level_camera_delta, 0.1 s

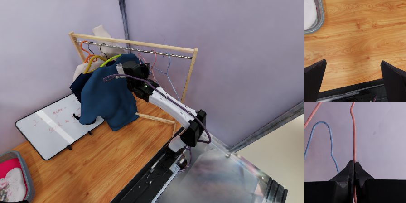R -25 374 563, 11 8 99, 0 -100 8, 4. L -458 518 -33, -36 63 69, 82 -13 55, 88. Camera 834, 0 77 63, 100 0 0

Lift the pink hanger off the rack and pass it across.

R499476507523507517496
